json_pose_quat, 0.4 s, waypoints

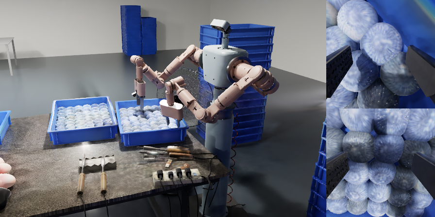R 428 -415 127, 1 1 -100, -1 -100 -1, 82. L 297 -80 83, -24 -33 -91, -66 74 -9, 68. Camera 986 1615 864, -32 -88 -34, -94 34 0
{"right": {"position": [0.428, -0.415, 0.127], "rotation": [0.004, -1.000, 0.003, -0.006], "gripper": 0.082}, "left": {"position": [0.297, -0.080, 0.083], "rotation": [0.172, 0.341, -0.917, 0.115], "gripper": 0.068}}

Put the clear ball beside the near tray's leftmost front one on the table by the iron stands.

{"right": {"rotation": [0.004, -1.000, 0.003, -0.005]}, "left": {"position": [0.291, -0.090, 0.056], "rotation": [0.175, 0.338, -0.918, 0.108], "gripper": 0.067}}
